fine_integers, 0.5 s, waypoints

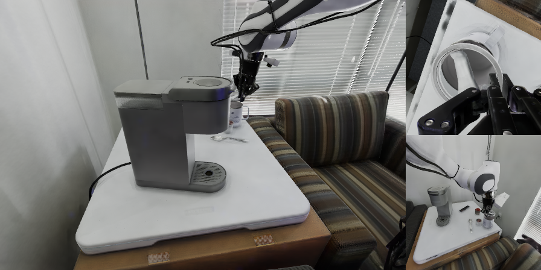R 809 -183 143, 19 -2 -98, -97 15 -19, 11. Camera 323 472 432, 64 -57 -51, -67 -74 -1
80940,-18296,14280,-19591,22737,-2147,1065

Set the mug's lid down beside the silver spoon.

77275,-16926,13943,-19605,22657,-2278,35
